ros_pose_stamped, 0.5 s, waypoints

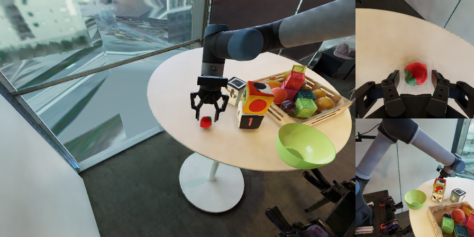R 636 114 42, -32 26 -91, 67 74 -2, 55. Camera 320 451 501, 58 -38 -72, -55 -84 0
pose: {position: {x: 0.6356, y: 0.1135, z: 0.0415}, orientation: {x: -0.353, y: -0.912, z: -0.068, w: 0.200}}
gripper: {position: 0.0549}

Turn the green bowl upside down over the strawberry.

pose: {position: {x: 0.6436, y: 0.1073, z: 0.0747}, orientation: {x: -0.353, y: -0.912, z: -0.066, w: 0.200}}
gripper: {position: 0.0317}
